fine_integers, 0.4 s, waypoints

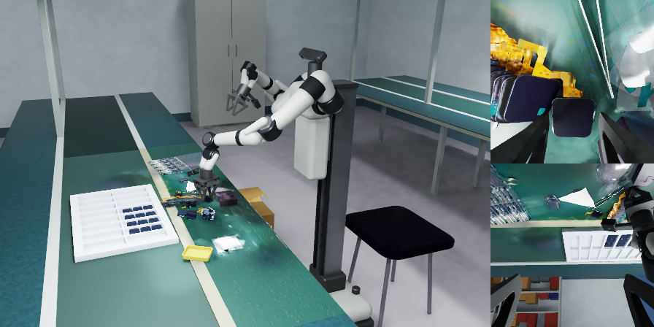R 274 -247 341, 55 1 -83, 1 100 1, 89. L 455 -53 18, 0 0 -100, -90 -43 0, 43. Camera 926 1692 829, -33 -88 -34, -94 35 0
27403,-24681,34065,169,25561,124,8934,45516,-5322,1814,26568,-16743,48,4281

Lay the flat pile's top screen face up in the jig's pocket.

27403,-24681,34065,169,25561,124,8934,45494,-5407,1606,26579,-16736,82,4424
